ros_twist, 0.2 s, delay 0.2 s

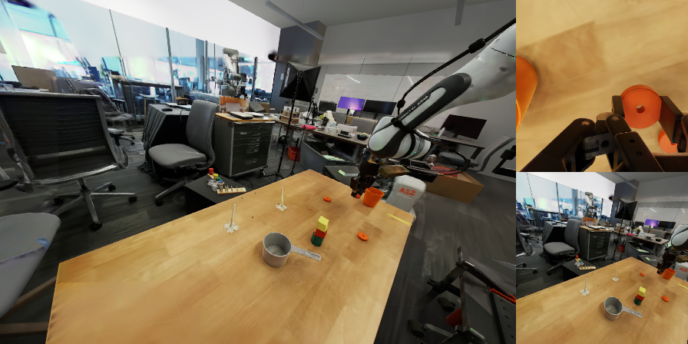R 551 -228 88, 2 -1 -100, 30 96 -1, 36. Camera 385 557 452, 66 -61 -44, -63 -77 12

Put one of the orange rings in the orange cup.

twist: {linear: {x: -0.034, y: -0.203, z: 0.039}, angular: {x: -0.01, y: 0.01, z: -0.27}}
gripper: {position: 0.000}
